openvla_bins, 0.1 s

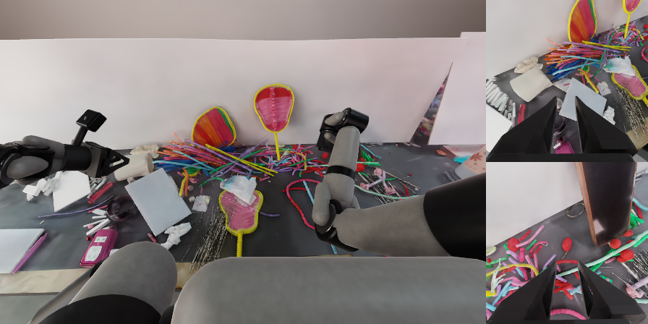R 335 -45 718, 22 29 93, 90 31 -31, 35. L -333 -7 498, 32 2 95, 91 29 -31, 30. Base. Camera 553, 0 -70 -71

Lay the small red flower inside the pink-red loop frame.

132 131 130 127 131 129 103 128 128 128 128 128 128 85 128 128 128
